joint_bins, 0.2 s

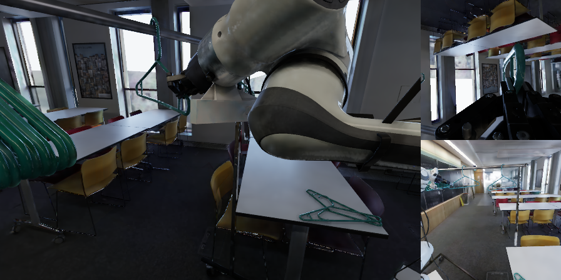R joints -48 -40 76 -91 -7 136 54, 498 487 703, 92 -4 -39, 6 100 5, 10. Camera 52 707 749, 79 -53 -30, -55 -83 1

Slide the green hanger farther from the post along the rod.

128 127 131 128 128 128 130 0
